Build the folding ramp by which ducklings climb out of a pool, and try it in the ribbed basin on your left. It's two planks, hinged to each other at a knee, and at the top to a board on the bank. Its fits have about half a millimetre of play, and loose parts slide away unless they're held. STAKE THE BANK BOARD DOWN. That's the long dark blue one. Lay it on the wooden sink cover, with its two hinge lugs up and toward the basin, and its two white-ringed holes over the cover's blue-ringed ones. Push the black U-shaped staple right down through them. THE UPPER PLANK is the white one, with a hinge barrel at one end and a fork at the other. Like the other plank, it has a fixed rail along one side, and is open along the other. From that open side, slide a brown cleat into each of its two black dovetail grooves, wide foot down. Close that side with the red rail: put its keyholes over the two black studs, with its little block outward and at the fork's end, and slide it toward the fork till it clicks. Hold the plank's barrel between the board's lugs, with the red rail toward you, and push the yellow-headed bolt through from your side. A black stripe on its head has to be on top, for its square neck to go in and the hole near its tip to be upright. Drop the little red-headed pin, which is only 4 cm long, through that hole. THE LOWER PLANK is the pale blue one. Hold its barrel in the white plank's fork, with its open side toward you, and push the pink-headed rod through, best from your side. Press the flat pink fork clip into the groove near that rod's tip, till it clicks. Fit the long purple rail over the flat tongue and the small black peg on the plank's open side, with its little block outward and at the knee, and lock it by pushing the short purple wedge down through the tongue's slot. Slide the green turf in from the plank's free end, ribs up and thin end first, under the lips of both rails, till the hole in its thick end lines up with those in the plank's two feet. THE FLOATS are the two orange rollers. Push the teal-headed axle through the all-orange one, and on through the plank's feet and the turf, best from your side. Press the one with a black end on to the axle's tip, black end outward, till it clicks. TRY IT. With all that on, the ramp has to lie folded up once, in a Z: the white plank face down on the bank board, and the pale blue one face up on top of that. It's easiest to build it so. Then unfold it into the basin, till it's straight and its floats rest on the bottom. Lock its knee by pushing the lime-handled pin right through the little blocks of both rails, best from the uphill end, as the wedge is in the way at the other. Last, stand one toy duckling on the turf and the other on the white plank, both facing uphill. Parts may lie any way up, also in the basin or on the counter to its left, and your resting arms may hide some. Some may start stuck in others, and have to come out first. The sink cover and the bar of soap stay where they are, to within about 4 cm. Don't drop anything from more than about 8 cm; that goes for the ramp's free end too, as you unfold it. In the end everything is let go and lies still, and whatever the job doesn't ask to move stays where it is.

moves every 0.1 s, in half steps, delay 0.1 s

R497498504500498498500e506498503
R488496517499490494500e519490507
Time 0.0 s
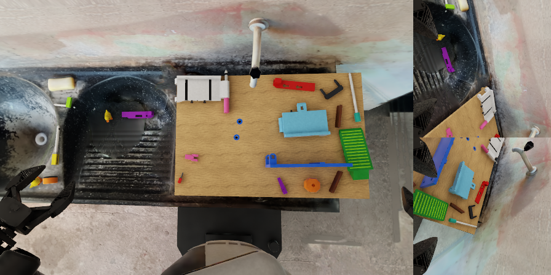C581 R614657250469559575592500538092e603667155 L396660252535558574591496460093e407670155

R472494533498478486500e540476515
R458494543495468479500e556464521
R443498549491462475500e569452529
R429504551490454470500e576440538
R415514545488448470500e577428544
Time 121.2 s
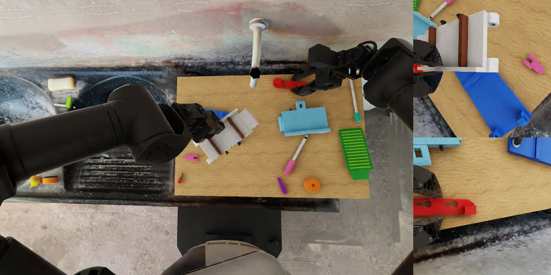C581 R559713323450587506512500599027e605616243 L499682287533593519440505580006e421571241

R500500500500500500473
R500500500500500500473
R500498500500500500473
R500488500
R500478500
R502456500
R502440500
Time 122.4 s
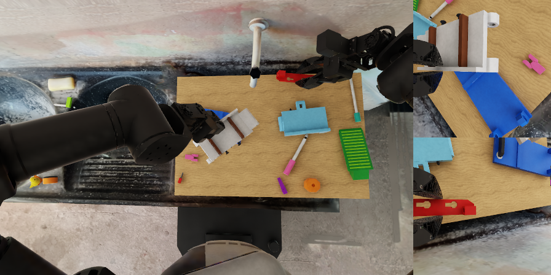C581 R559696323450586507512499599027e609607241 L499682287533593519440505580006e421571241

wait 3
R502500500502500498490e500496498
R505500505509496493490e503488496
R509496509516492486490e505474493
R509490511525486481490e510462487
R509484509533482478490e513452481
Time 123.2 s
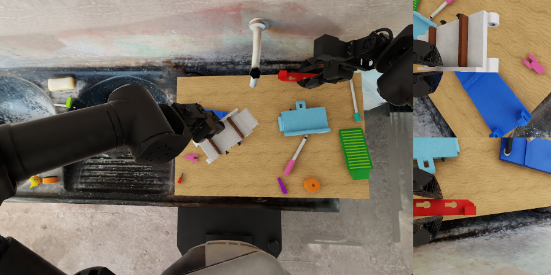C581 R561696325458590514507488599027e610602239 L499682287533593519440505580006e421571241

R507478505537480477490e516444474
R505474495539476479490e516440468
R496468485541474483490e517438462
R488466470540474489490e520438456
R473460456539472495490e519442450
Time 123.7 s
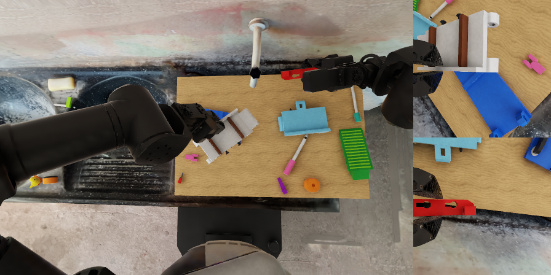C581 R562691324468587537485456589027e614590232 L499682287533593519440505580006e421571241

R465458441536472501490e519446446
R453456429533474506490e519454444
R446456422529476512490e517460444
R440454417524478515490e515468448
R444454422520482517490e514474451
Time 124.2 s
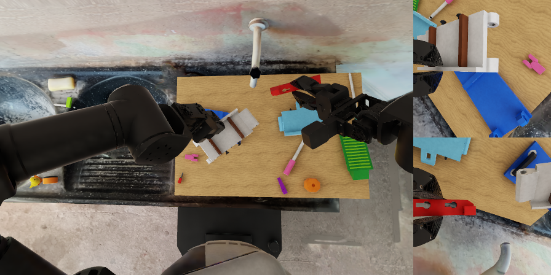C581 R550680309454570554470430565027e618578219 L499682287533593519440505580006e421571241

R449458431516486516490e511482459
R461466446510490513490e508488469
R474480464507494509490e505492480
R488490486503496504490e503498492
R497498496
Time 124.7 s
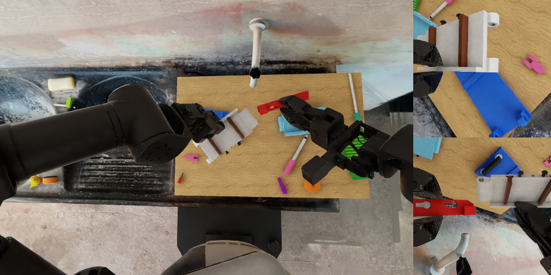C581 R541672296441559556472421554027e621575211 L499682287533593519440505580006e421571241

hold
R498498498
R498498498
R498498498
R498498500
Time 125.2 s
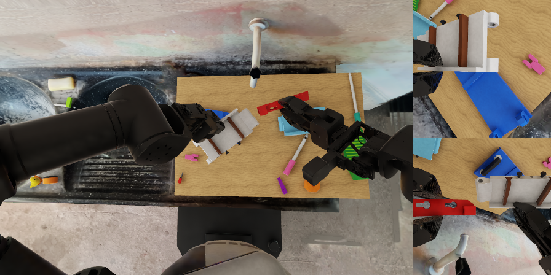C581 R541672296441558556472421554027e621575211 L499682287533593519440505580006e421571241

hold
R498496500e503504496
R498492500503498504490e513516490
R498486498509496511490e527532481
R501486496512494518490e538552471
R501486492514494520490e545570462
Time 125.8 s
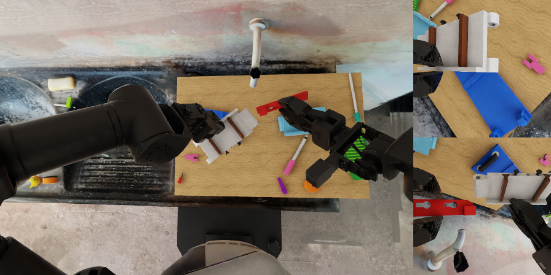C581 R540669295435551556476416548027e626583207 L499682287533593519440505580006e421571241

R502490486515492520490e546586454
R497492477517490522490e543600449
R494500469517490524490e536612444
R485510460517490524490e524622443
R476520452517490522490e512628443
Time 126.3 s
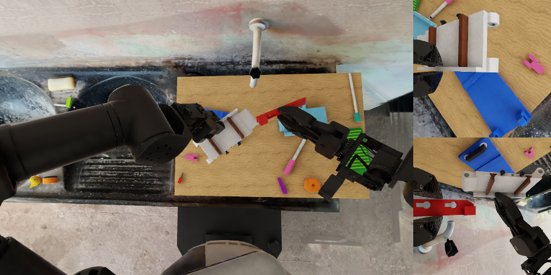C581 R538668288421527555490406532027e634608194 L499682287533593519440505580006e421571241

R465526445517488520490e497632443
R451528443515486520490e483636447
R451536443512488518490e472624450
R439534444512488516490e463612459
R434528447512488516490e456600466
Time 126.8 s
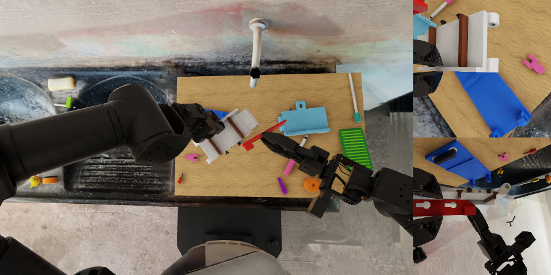C581 R525676272412506547502402517027e631638182 L499682287533593519440505580006e421571241

R436524451510490513490e455584472
R445518460507492509490e460566479
R456512470505492507490e468548486
R474508484503496504490e481528493
R490502497e492510497
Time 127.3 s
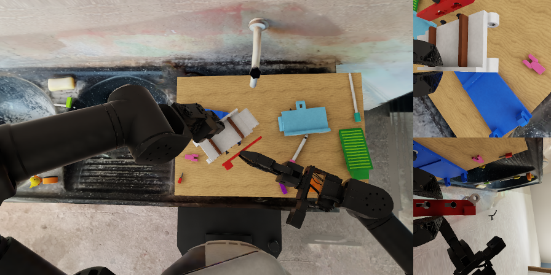C581 R513681263408497540508401511027e623654176 L499682287533593519440505580006e421571241

hold
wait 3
R500500502
R499500504
R497500504
R497500504
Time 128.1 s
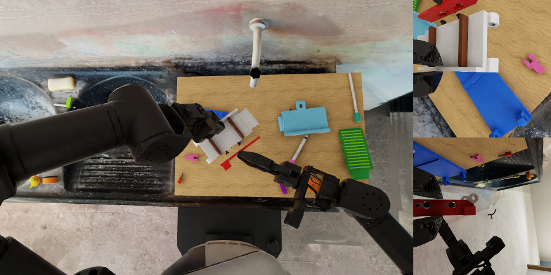C581 R512681263408496540509401511027e622656176 L499682287533593519440505580006e421571241

R497500504498500500490
hold
R497500504
R497500504
R497500504
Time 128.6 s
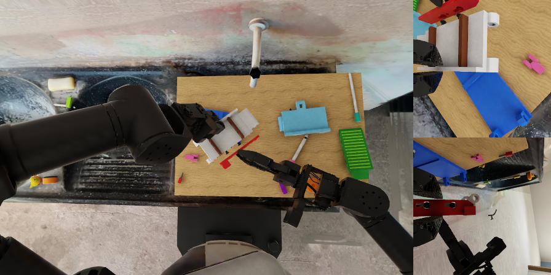C581 R511681264408497540508401511027e621657177 L499682287533593519440505580006e421571241

R496500503
R496500503498500500490
hold
R497498504
R497498506
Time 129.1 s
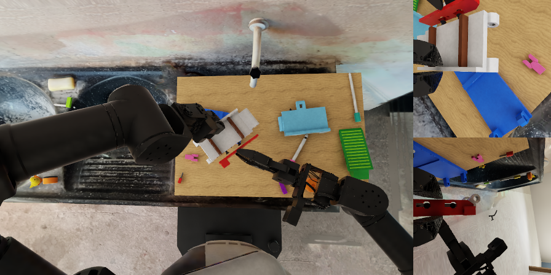C581 R511681265408497540508401512027e621657178 L499682287533593519440505580006e421571241

R497498506
R497500504
R496500503
hold
R498500502
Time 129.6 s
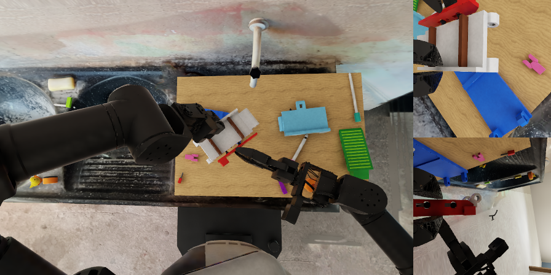C581 R510681266408497540508401512027e620658178 L499682287533593519440505580006e421571241

R497500504
R496500503
R497498504
R497500506
R497500504
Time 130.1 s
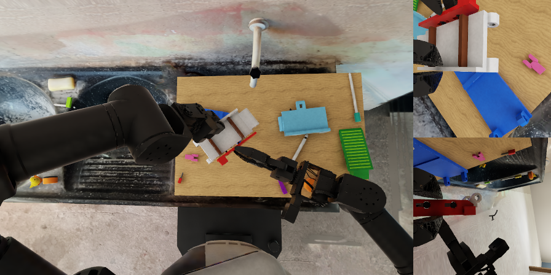C581 R509681266408497540508401512027e620659179 L499682287533593519440505580006e421571241

R497500504
R497500504
R497500504
R497500504
R497500506
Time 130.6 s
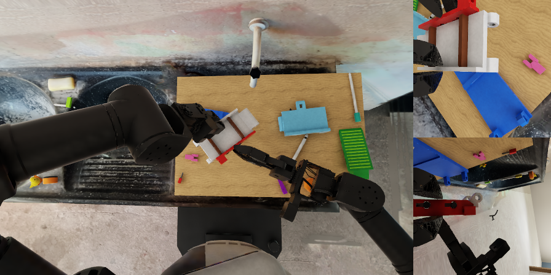C581 R509681267408497540508401512027e619660179 L499682287533593519440505580006e421571241

R497500504
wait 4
R498498500
R496498497
R496498497
R496498497
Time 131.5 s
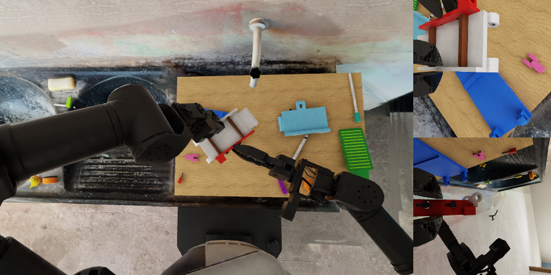C581 R508681267408497540508401512027e619660180 L499682287533593519440504580006e421571241

R496500497
R494500497
R495500495
R495498495
R495498495
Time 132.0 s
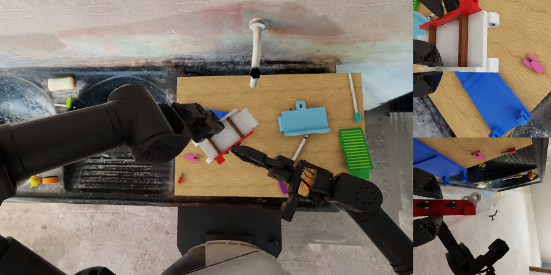C581 R507681267408498540508401512027e618660179 L499682287533593519440505580006e421571241

R496498497
R494498497
R494498497
R495498495
R496498497
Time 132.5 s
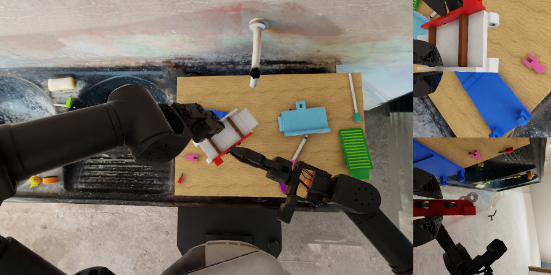C581 R506681266408497540508401512027e618661179 L499682287533593519440505580006e421571241

R496500497
R496498497
R495498495
R495498495
R493498495
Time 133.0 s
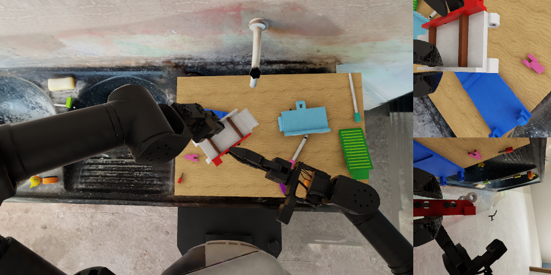C581 R506681266408498540508401512028e618661178 L499682287532593519440505580006e421571241

R493498493
R493496493
R495496493
R495496495
R495496495
R495496495
R497496496
R497496496
R497496496
R498498498
R500500500
R500500500500500502514
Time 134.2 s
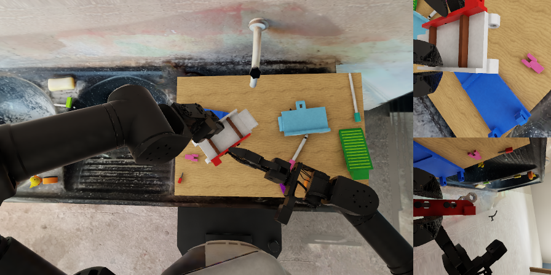C581 R505681265409498540508401512028e618661178 L499682287532593519440504580006e421571241

R498500500500500500509
R498500500500500500507
R500500500 L496502503
L496502503
L496502503
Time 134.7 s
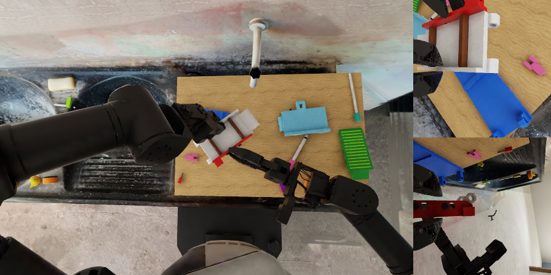C581 R505681265408497540508401513035e618661178 L500682286533593519441505580006e421571241

L496502501
R511496495
R519492490
R523494491
R519494490
R517494490
R511496493
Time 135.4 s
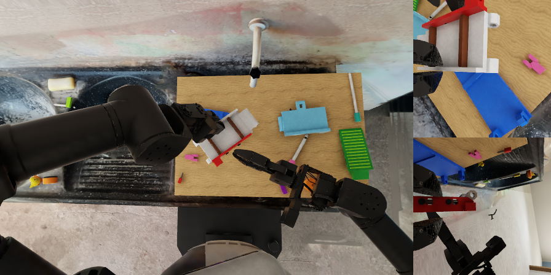C581 R509679264409497540509401512035e621657177 L499682287533593519440505580006e421572241

R513468494500500498540
R515436492500500498540
R511456495500500498540
R503490496500500500529
R500504500500500500517
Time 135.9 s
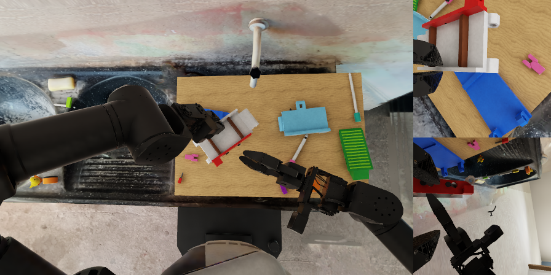C581 R512671262408497540508401512079e625650176 L499682286533593519440505580006e421572241

R500502500500500500509
hold
hold
hold
L500502500498498498495e498502500
L497508496493496491495e488508498
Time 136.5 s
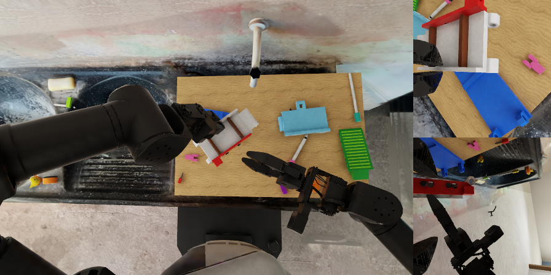C581 R512671262409497540508401512092e625650176 L499682287533593519440505580006e420572241

L493514489484494482495e472516498
L486522486477490475495e460526497
L481524487472484466495e448534493
L476522485469482460495e441540488
L468518482470482456495e436546483
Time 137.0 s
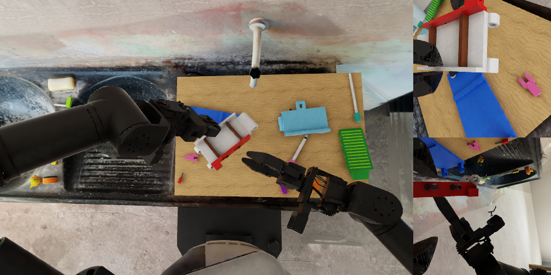C581 R512671262409498540508401512092e625650176 L497686282556583504439538570006e410579239

L462514481470482452495e432550477
L458508478472482450495e435552473
L453504476474482452495e438552468
L449500471478482455495e442550464
L447496473481484457495e448546463
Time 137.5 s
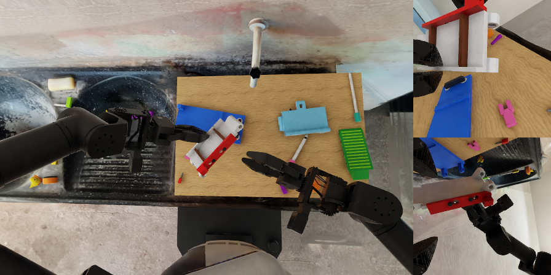C581 R512671262409498540508401512092e625650176 L488686276587550498457576549006e394591233

L449494471485486462495e458542466
L455496476490488468495e466534469
L465496477493492477495e475526477
L479498487496494485495e486514486
L492498497499496494495e495506495
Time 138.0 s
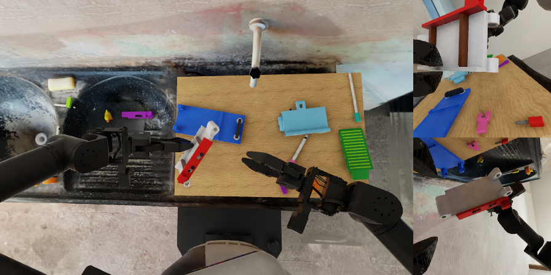C581 R512671262409498540508401512092e625650176 L479684270596527502474588539006e386598226

hold
hold
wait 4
L518496500499500494495e503506506
L559492500498494482495e511526522
L601486495494488471495e518548535
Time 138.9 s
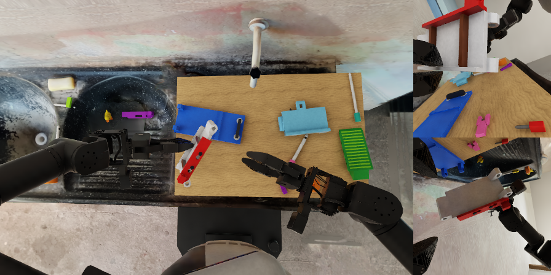C581 R512671262409498540508401512092e625650176 L481683270597522505478590538006e386601227

L619486487488484466495e523564537
L602488489486482468495e522566531
L566494489488488480495e515548520
L530500490495496493495e507520507
L511498495
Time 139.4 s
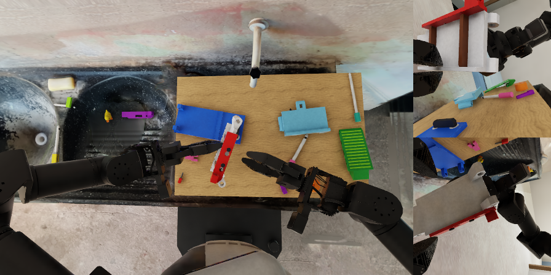C581 R512671262409498540508401512092e625650176 L502680270598500518494595529006e390613233

L504500499
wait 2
Re500498500
R500498500494500503500e502498500
R498496500487500506500e502498500
R498498498483500508500e502496502
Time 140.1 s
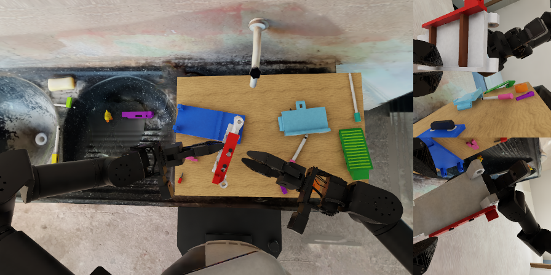C581 R512670262409497541510402516092e625650176 L503680270598500518495596529006e390613233

R496496497479500509500e504496503
R496496497474500513500e504496503
R496496497470500516500e504496503
R498500498466500516500e504494503
R498500498461500517500e504492503
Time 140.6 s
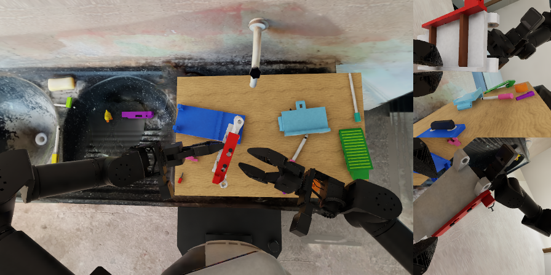C581 R511669261409495541522410538092e626650176 L503680270598500518495596529006e390613233

R498500498457500519500e504492503
R498502498457500519500e504492503
R501504496455498520500e505492505
R501506496453498522500e505492505
R502506498453498522500e503492504
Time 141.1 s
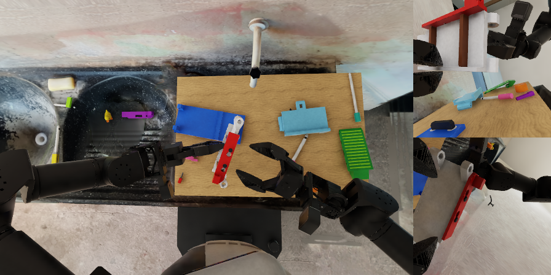C581 R511668260410494542536438570092e627648177 L503680270598500518495596529006e391613233

R503508496451496522500e504494503
R502510498453496522500e504492503
R504510499453498522500e505492505
R506512499453498522500e506490503
R506512497457498523500e504492503
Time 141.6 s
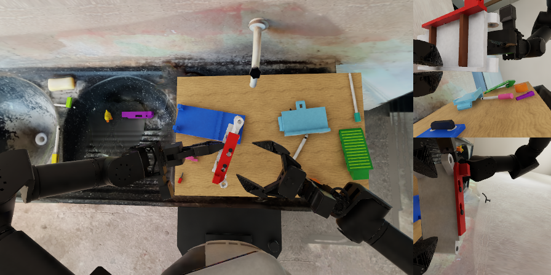C581 R512668260410492543544488589092e628646178 L503680270598500518495596529006e391613233

R506514499459498521500e504494503
R510514501461498521500e504492503
R510514501463500519500e504492503
R510514501468500516500e504492503
R508510499472500514500e504494503
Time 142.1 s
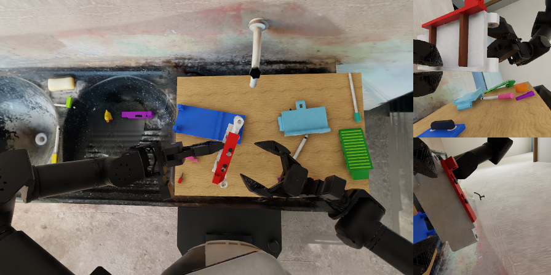C581 R514670261412490545542524587092e629645178 L503680270598500518495596529006e391613233

R506512499476500513500e502496502
R504512499481500510500e502498502
R504510501487500506500e502498502
R502506498492498503500e502498502
R500506500e500500500
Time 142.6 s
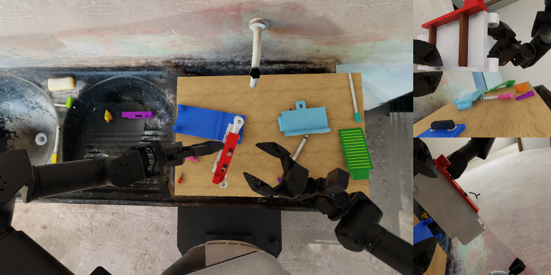C581 R516671261413489548539542582092e629644179 L503680270598500518495596529006e391613233

R500504500
hold
hold
hold
hold
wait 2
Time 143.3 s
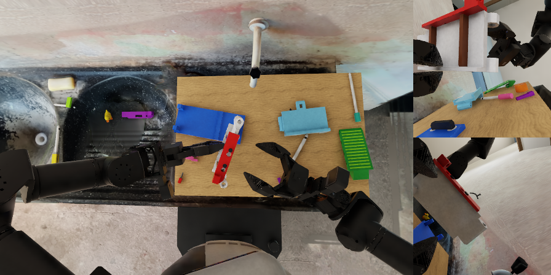C581 R516672261413490547539543581092e629644178 L503680270598500518495596529006e391613233

R498504502496502503500e497506496
R495512505483502510500e491518491
R489522509465504520500e484530482
R481522508454504528500e477538475
R472516498447500537500e470544470
R469502492446498545500e466546467
